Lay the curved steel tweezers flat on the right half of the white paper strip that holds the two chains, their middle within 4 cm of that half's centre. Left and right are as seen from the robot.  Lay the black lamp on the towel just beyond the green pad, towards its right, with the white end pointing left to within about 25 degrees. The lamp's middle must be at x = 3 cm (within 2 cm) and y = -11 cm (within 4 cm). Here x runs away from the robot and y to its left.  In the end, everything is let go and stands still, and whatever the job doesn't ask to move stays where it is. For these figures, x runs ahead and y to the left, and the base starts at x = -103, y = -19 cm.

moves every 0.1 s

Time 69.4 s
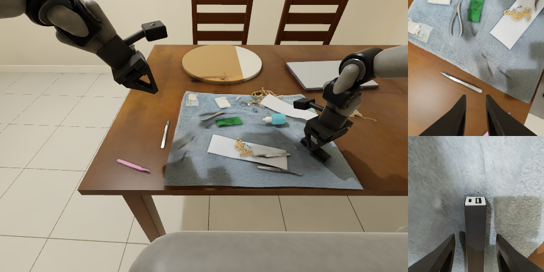C546 R587613345500600500589500546041e607517285 L475569354548586519539499408020e428503263

R500506499
R500505499
R500503499500500500460
R500502499500500500460
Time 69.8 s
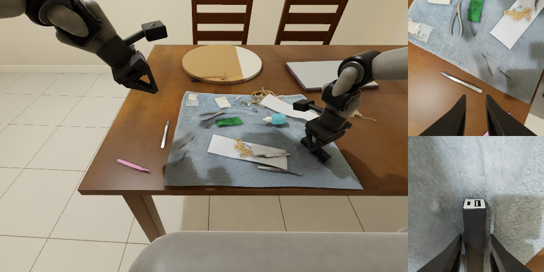C546 R587614345500600501589499546023e607517286 L475569354548586519539499408020e428503263

R499502499499500500473
R499502498499500500482
R499502498499500500482e502504499
R499502497499500501482
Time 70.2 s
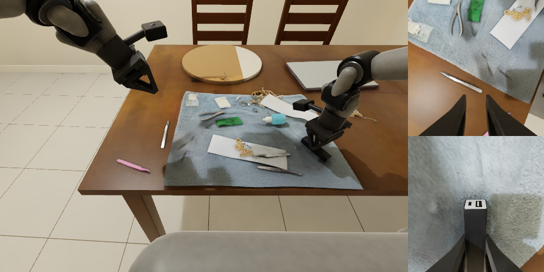C546 R587614345501600501589499546018e607517286 L475569354548586519539499408020e428503263

R499494497
R498485498
R498466498
R497449501
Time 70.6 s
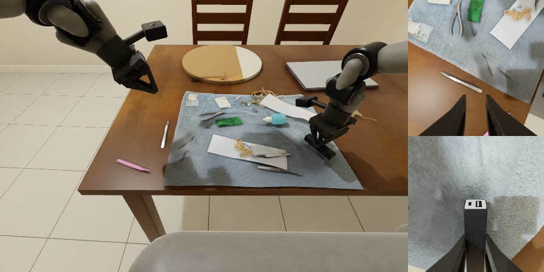C546 R588607344501600499589499546018e608515284 L475569354548586519539499408020e428503263

R498462503
R497484502
R497499498
R497499498
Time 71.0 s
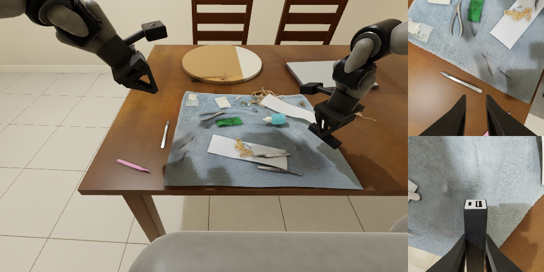C546 R588600346502600501589498546018e608512282 L475569354548586519539499408020e428503263

R497499498
R497498498
R498499498
hold
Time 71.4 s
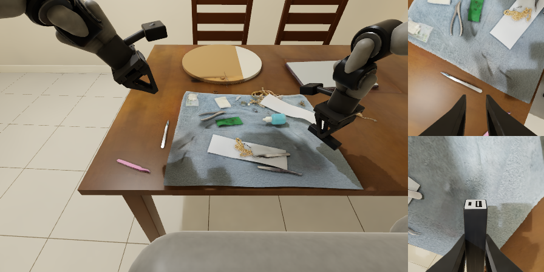C546 R587601345501600500589500546018e607512282 L475569354548586519539499408020e428503263

hold
hold
R489497510500493500490
R478495520500487500490
R483494520501489498490
